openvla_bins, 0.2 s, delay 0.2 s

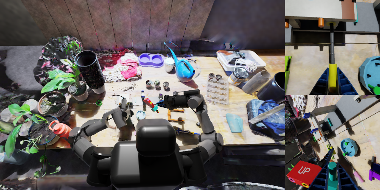R 116 69 1100, -77 11 62, 48 74 47, 14. L -116 146 1204, 11 0 99, 99 -11 -11, 14. Camera 1154, 1 -51 -86

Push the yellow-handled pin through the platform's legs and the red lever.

128 128 128 128 128 128 0 128 132 125 128 128 128 0
